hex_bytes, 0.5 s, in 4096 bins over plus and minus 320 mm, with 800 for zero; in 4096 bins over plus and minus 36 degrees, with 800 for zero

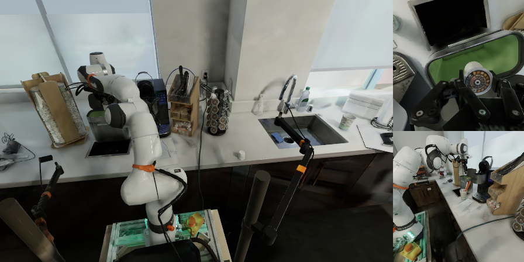R -596 638 1148, -13 99 8, -98 -14 16, 48. Camera 915, 0 59 80, 100 0 0

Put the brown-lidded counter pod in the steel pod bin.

7FD7F6801816801811E94
